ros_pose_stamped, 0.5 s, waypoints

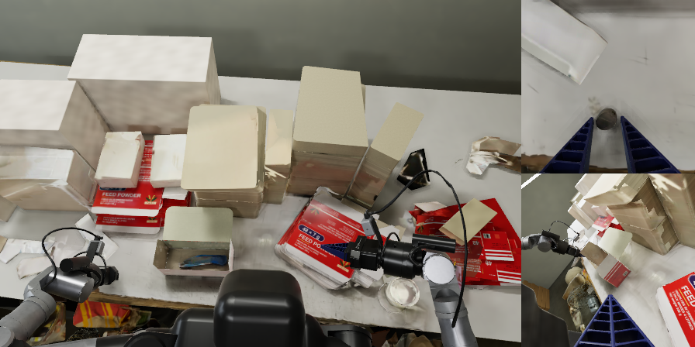R 280 -196 279, 28 91 -30, 65 -41 -65, 0. L 238 490 19, 34 0 -94, 0 -100 0, 34. Camera 9 -31 1242, 45 2 -89, 3 -100 0
right_pose: {position: {x: 0.2795, y: -0.1964, z: 0.2791}, orientation: {x: -0.777, y: -0.212, z: -0.315, w: 0.502}}
right_gripper: {position: 0.0000}
left_pose: {position: {x: 0.2383, y: 0.4903, z: 0.0188}, orientation: {x: -0.985, y: 0.000, z: -0.174, w: 0.001}}
left_gripper: {position: 0.0341}

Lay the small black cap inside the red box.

right_pose: {position: {x: 0.2797, y: -0.1963, z: 0.2793}, orientation: {x: -0.777, y: -0.211, z: -0.315, w: 0.502}}
left_pose: {position: {x: 0.2372, y: 0.4909, z: 0.0173}, orientation: {x: -0.985, y: 0.000, z: -0.175, w: 0.001}}
left_gripper: {position: 0.0098}
